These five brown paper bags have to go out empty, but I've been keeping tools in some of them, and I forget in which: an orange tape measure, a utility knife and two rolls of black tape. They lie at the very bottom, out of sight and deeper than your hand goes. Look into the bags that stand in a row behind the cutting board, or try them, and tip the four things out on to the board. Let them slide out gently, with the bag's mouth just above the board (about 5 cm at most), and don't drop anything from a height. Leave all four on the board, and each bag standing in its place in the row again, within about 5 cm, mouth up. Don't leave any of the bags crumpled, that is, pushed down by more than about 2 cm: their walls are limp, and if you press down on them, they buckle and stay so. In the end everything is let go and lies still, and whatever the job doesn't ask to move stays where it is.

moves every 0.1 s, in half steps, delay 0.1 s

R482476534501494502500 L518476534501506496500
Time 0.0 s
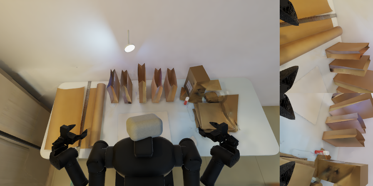C559 R609797358467557575592503538092e577778250 L386795355527558577594503465092e422778246

R465452565501490504500 L536452568500510494500
R453436586503484503500 L550436589502516495500
R455438585501486504500e584496572 L550436589504516494500
R455436585501486504500e581492580 L547438587502514493500
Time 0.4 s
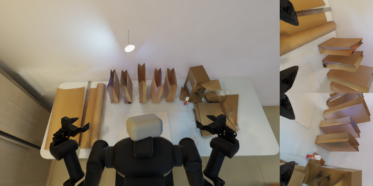C559 R602789370460556572589506544092e587779259 L393787367535557575591498459092e411778256

R454438581503486503500 L546438586502514493500
R457438583503490501500 L545438586501512496500
R457440585498492501500 L545440586499508498500
R455436585497494499500 L546438586498504501500
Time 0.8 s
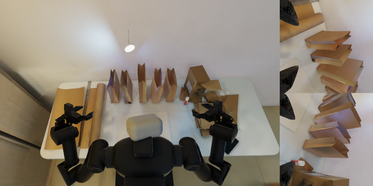C559 R594777387453555569586509551092e601776277 L402775384543555571588493452092e397776276

R455436585499498496500 L546438586496502501500
R455436583498502494500 L546438586
R473460550 L528462552497500503500
R473458550497502497500 L523462549491492505500e421388534
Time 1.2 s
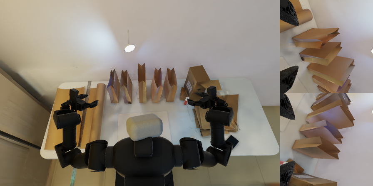C559 R585766402454558567586508551092e610769299 L411764400545556570586493450092e388768297

R467452569492508494500 L525446567487484506500e424364568
R459426590490514491500e581338593 L540422590486482509500e436340603
R449408602485518488500e560320625 L549408604483478512500e460328635
R446392612482524485500e531312650 L547396611482472515500e481318648
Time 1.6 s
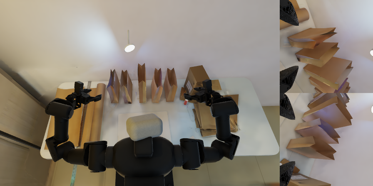C559 R580763412456561566586508550092e616758309 L418760410542560568588493453092e381754306

R451382616480532484500e503304662 L540390617478468516500e509314655
R459374620478536480500e476296663 L531390620475462519500e538312658
R485394590481532483500e481328617 L507416588481468517500e531350608
R491394592480534479500e456330612 L509420586481470517500e552358603
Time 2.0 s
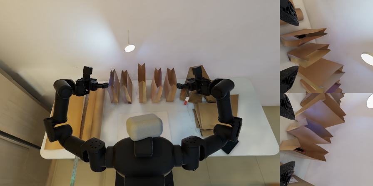C559 R568753427464568564590508543092e616738328 L428748426532567567593493463092e382733327

R491402596481534481500e429342607 L519428591482472517500e579370600
R472412596484528484500e403356599 L539436588483478512500
R462424587487522486500 L541442583484480510500
R481458549493512492500 L525462548491490505500
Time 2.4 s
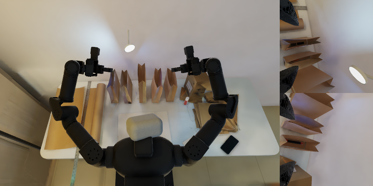C559 R563737445484579560597502523092e604712347 L433734444513578561598499481092e396710345

R494482515 L509484514
R511500501 L494502502
hold
hold
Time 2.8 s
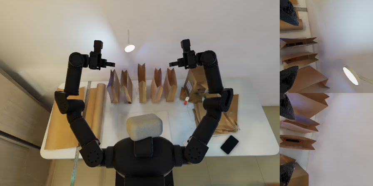C559 R562733449488580559598500520092e596705352 L435731448510579560599500484092e406703350

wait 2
R503506501e500504500
R505522502499504498500e504516501
R506548506499506496500e512532498
R508572506500506494500e517550494
R513592502501506491500e524566490
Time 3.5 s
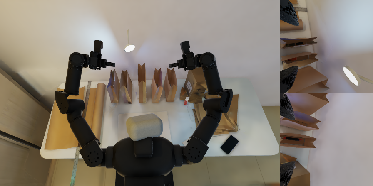C559 R563739450492580560599498516092e597709351 L435731448510579560599500484092e406703350

R515606495501508491500e530578481
R516616486503510490500e531584474
R514620474503508490500e534588465
R510620461505508490500e535586454
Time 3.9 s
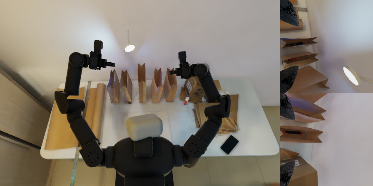C559 R567759449501578562599491509092e603724347 L435731448510579560599500484092e406703350

R506614451505508490500e536582445
R499608437506504492500e534576440
R494596428508504493500e535568431
R488584417508504493500e534556427
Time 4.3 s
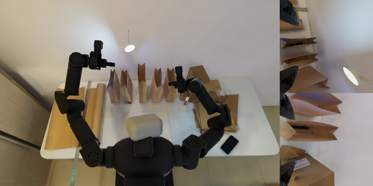C559 R568780440510574566599484503092e610739336 L435731448510579560599500484092e406703350

R479570410507502495500e530546428
R476556407506500498500e528536429
R475542409506498500500e526526434
R473530414505498502500e521518440
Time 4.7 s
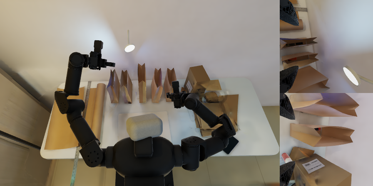C559 R565792423514570571598481500092e616748323 L435731448510579560599500484092e406703350

R473522422503498503500e518512449
R478512436e513506459
R483508451503498501500e511502471
R488504472e506502481
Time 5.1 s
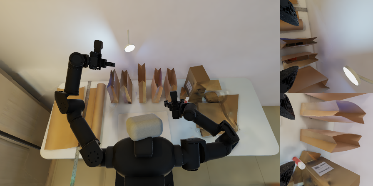C559 R560795408512568573598482500092e620750313 L435731448510580560599500484092e406703350

R494504487e503502490
hold
hold
hold
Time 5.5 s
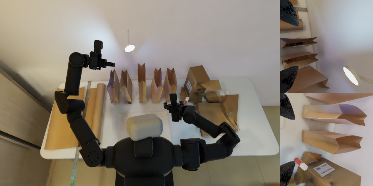C559 R559796406512567573598483501092e620751311 L435731448510580560599500484092e406703350

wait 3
R501506504501502502500e499502498
R506524517501508508500e496508499
R509554533499514515500e490516501
R518580545500518517500e484524503
R526598552503520516500e480530503
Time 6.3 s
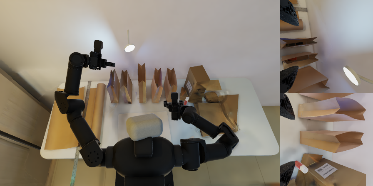C559 R560802411512567573599491493092e619753311 L435731448510580560599500484092e406703350

R534612556507520514500e475536502
R537622553511518513500e473538501
R538622544515512507500e471538502
R535614533520504502500e470538500
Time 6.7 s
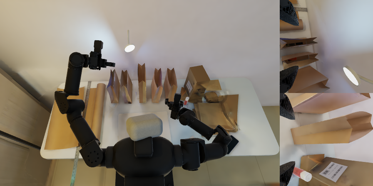C559 R567822424514561578598503480092e614760312 L435731448510580560599500484092e406703350

R524602519522496497500e470538498
R510588505521488493500e469536496
R494572494520480491500e471532495
R481556488520478491500e473526496
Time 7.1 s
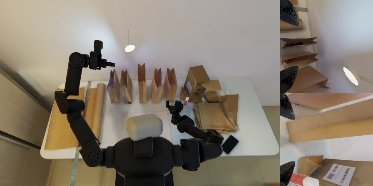C559 R570839429510546588599505486092e608767311 L435731448510580560599500484092e406703350

R474544481516478490500e478522497
R474532479510480492500e484516497
R485518486507488495500e491508499
R495510493e496504499
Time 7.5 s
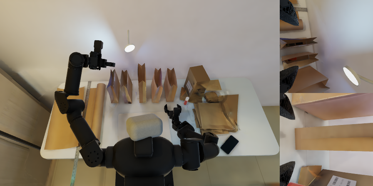C559 R565846426499535594600501500092e604771311 L435731448510580560599500484092e406703350

R497504499
hold
hold
hold
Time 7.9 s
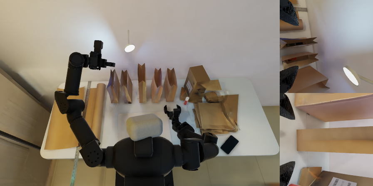C559 R564847426498534594600500502092e603772311 L435731448510580560599500484092e406703350

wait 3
R502504506e497500503
R503510520e487506511
R504514541e474512522
R505516558e458516531
R506516568e448518539
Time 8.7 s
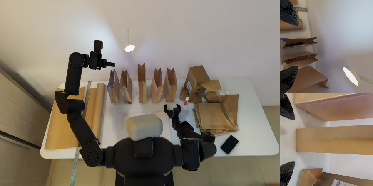C559 R564850431498535594600500502092e599774314 L435731448510580560599500484092e406703350

R506516572e439516544
R504514573e434512548
R503510569e432508549
R499504559e437504543
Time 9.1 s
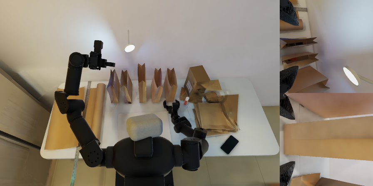C559 R564854444497535594600500503092e587777322 L435731448510580560599500484092e406703350

R498498549e445500536
R500496536e459496529
R502496523e474496517
R501496510e492498507
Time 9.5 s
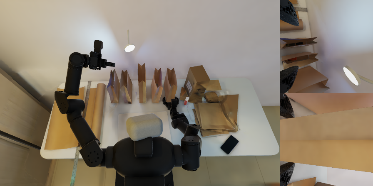C559 R564855453498535594600500502092e577777329 L435731448510580560599500484092e406703350

R501496504
R501496504
R501496504
R501496502
